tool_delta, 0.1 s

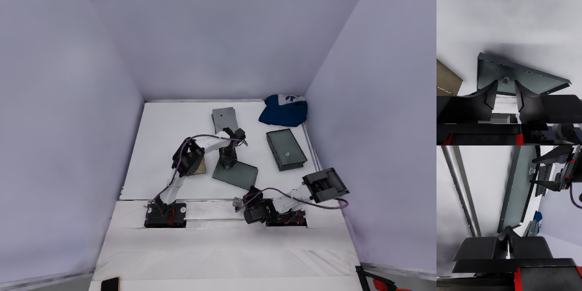R 181 948 278, -38 52 76, -4 -84 55, 0. L 55 941 413, -1 100 -1, 100 1 9, 43. Camera 969, 0 87 50, 100 0 0

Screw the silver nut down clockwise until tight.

R498498500502499499500 L499499499501500501501
